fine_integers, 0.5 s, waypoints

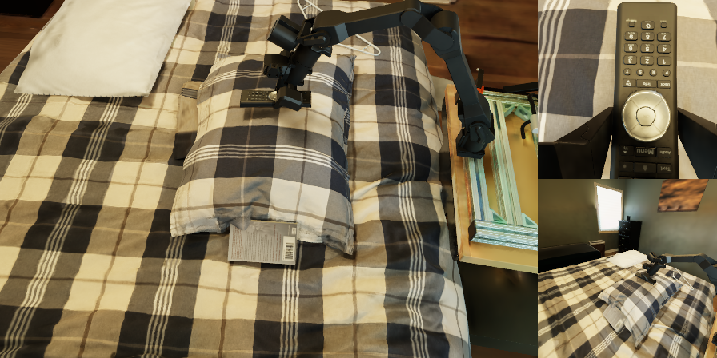R 518 -10 255, 43 8 -90, 16 -99 -2, 45. Camera 381 857 1084, 11 -59 -80, -98 -18 0
51769,-1030,25537,-30017,-2308,-6950,4507

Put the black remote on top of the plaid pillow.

52074,-1584,25137,-30075,-2565,-7191,27
